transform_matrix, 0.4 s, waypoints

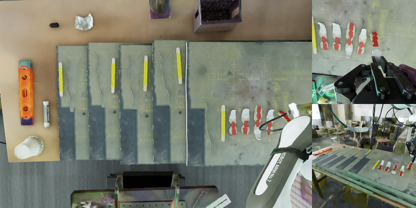R 484 -432 206, -3 1 -100, 15 -99 -2, 16. Camera 614 9 1046, -6 -1 -100, 2 -100 1
matrix: 0.989 0.146 -0.031 0.484 0.146 -0.989 0.014 -0.432 -0.028 -0.018 -0.999 0.206; gripper: 0.016

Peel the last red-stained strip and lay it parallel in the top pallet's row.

matrix: 1.000 0.028 -0.004 0.467 0.029 -1.000 0.007 -0.432 -0.004 -0.007 -1.000 0.157; gripper: 0.000
